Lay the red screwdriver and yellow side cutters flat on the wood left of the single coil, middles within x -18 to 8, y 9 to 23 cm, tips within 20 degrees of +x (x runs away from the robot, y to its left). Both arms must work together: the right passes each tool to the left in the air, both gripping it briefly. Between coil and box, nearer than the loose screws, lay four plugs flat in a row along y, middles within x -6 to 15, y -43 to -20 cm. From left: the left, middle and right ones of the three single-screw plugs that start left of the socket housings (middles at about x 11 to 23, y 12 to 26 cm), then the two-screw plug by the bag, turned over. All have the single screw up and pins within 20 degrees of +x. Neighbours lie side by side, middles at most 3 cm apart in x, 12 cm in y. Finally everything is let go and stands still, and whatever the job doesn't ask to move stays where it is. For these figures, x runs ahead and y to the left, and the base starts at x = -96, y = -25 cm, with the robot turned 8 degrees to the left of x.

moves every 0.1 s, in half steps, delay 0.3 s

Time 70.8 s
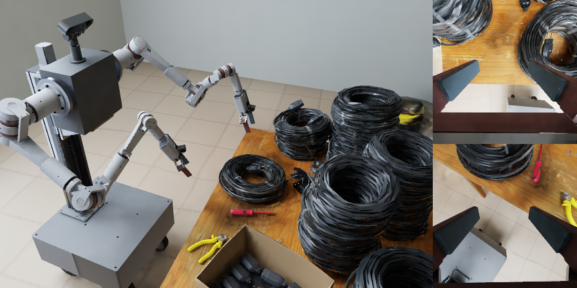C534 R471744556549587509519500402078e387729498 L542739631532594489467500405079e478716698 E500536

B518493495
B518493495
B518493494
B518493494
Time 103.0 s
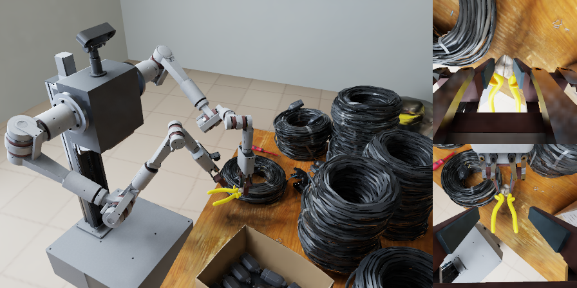C534 R502724519550583525537506407077e412730487 L526747529499600500530501405032e501700604 E500536

R397506455501480477500e401560438
R430506473498488485500e430538461
R471506489e473514485
R495502496
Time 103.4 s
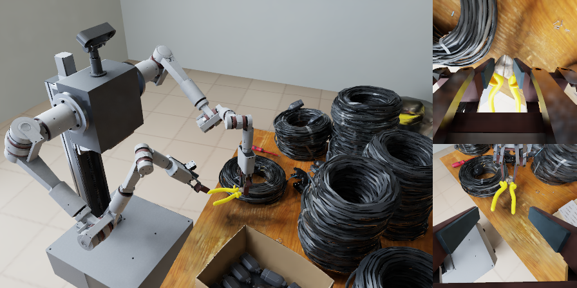C534 R482724509559572538552502415077e397741475 L526747529499600500531501405032e501700604 E500536

hold
hold
hold
L509502511e505504509
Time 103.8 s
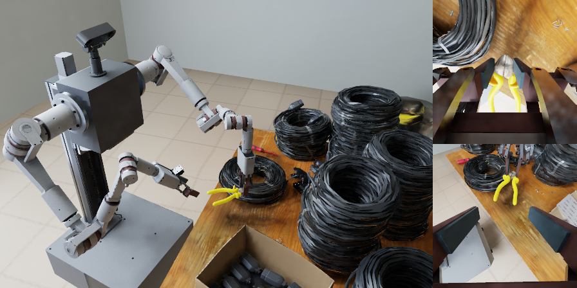C534 R478725508559571538554500416077e390745472 L526747528499600500530501405032e502701606 E500536

L530512541497506504490e522514536
L557522580497514506490e540526571
L581528622498518508490e552534604
L592528655495522507490e554538632
L596524682494526506490e552536657
L590514700495528503490e545526672
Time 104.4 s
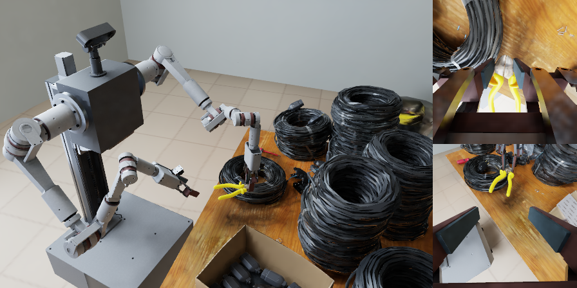C534 R478725508559571538554500416077e390745472 L536750543495600498520499402032e508705619 E500536

L578500706495530498490e531516678
L563490705497530495490e518504674
L546482688501528493490e508492656
L530476658502526492490e500484631
